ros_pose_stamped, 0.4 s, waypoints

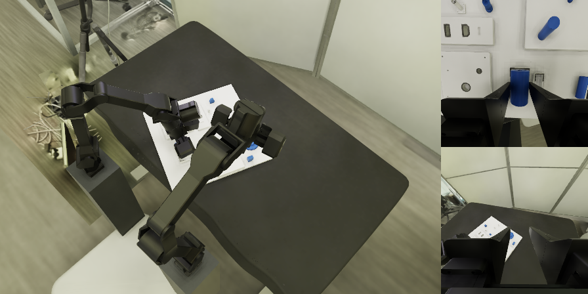R 332 -206 389, 81 21 -55, 22 -97 -5, 34. L 282 60 52, 19 -9 -98, -39 -92 1, 28. Camera -127 -505 1178, 37 35 -86, 68 -73 0
right_pose: {position: {x: 0.3325, y: -0.2059, z: 0.3891}, orientation: {x: -0.876, y: -0.088, z: -0.468, w: 0.074}}
right_gripper: {position: 0.0335}
left_pose: {position: {x: 0.2820, y: 0.0603, z: 0.0523}, orientation: {x: 0.975, y: -0.195, z: 0.102, w: 0.024}}
left_gripper: {position: 0.0281}

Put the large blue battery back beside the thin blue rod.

right_pose: {position: {x: 0.3325, y: -0.2059, z: 0.3890}, orientation: {x: -0.876, y: -0.088, z: -0.468, w: 0.074}}
right_gripper: {position: 0.0340}
left_pose: {position: {x: 0.2786, y: 0.0555, z: 0.0742}, orientation: {x: 0.975, y: -0.196, z: 0.103, w: 0.024}}
left_gripper: {position: 0.0000}
